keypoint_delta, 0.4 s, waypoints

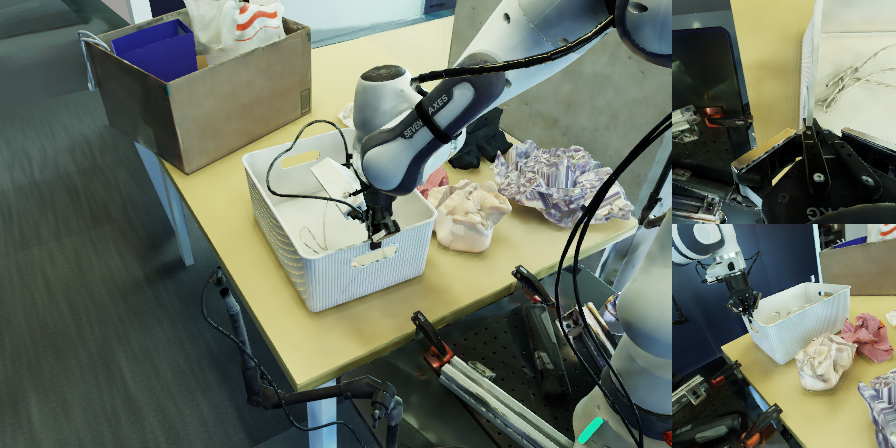R 72 726 805, 0 100 0, -43 0 90, 5. Camera 878, 0 65 76, 100 0 0

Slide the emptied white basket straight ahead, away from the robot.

R471500536501501503505501494
